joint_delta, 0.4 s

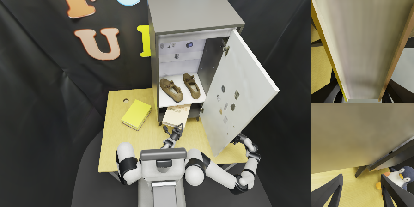R joints 48 67 45 -82 61 -64 -87, 272 -461 271, 61 75 -26, 69 -34 64, 53. L joints 15 19 -60 -112 81 -20 -1, 354 -172 230, 79 -61 -1, 2 1 100, 44. Camera -195 23 1364, 56 0 -83, -4 -100 -3

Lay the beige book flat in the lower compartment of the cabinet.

R500500500500500500500501 L492463466559494432489456
